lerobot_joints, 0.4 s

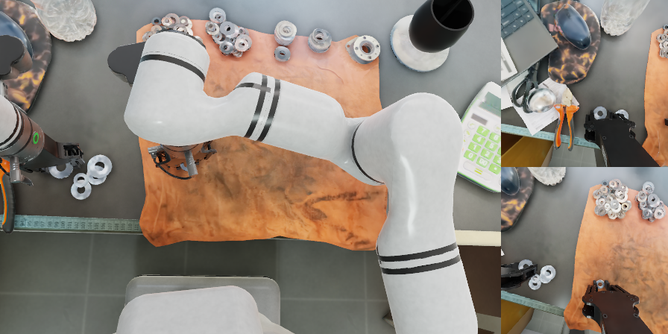R joints 101 95 -127 -64 -90 -98 242, 302 28 16, 0 0 -100, 26 -97 0, 25. L joints -58 -62 114 102 87 102 -249, 296 222 13, 0 0 -100, 18 -98 0, 42. Camera 150 -1 698, 20 -10 -97, -2 -99 10
{"right_j1.pos": 100.9, "right_j2.pos": 95.1, "right_j3.pos": -127.4, "right_j4.pos": -64.4, "right_j5.pos": -89.9, "right_j6.pos": -97.6, "right_j7.pos": 242.4, "right_grip.pos": 40, "left_j1.pos": -58.3, "left_j2.pos": -61.8, "left_j3.pos": 114.2, "left_j4.pos": 101.6, "left_j5.pos": 87.5, "left_j6.pos": 101.8, "left_j7.pos": -249.5, "left_grip.pos": 67}

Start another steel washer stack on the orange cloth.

{"right_j1.pos": 100.9, "right_j2.pos": 95.1, "right_j3.pos": -127.4, "right_j4.pos": -64.4, "right_j5.pos": -89.9, "right_j6.pos": -97.6, "right_j7.pos": 242.4, "right_grip.pos": 59, "left_j1.pos": -57.9, "left_j2.pos": -62.0, "left_j3.pos": 114.3, "left_j4.pos": 101.6, "left_j5.pos": 87.5, "left_j6.pos": 101.7, "left_j7.pos": -249.3, "left_grip.pos": 49}
